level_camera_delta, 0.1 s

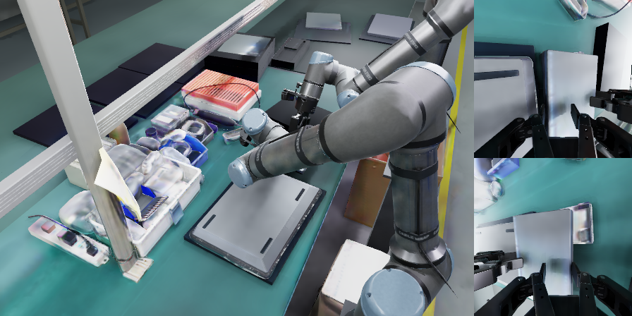R 205 845 1072, -28 87 -40, 50 49 71, 49. L 144 846 982, 32 83 46, 47 -56 68, 48. Camera 936, 0 66 76, 100 1 0

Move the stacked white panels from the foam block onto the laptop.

R488497477500498501499 L492495480501499500501
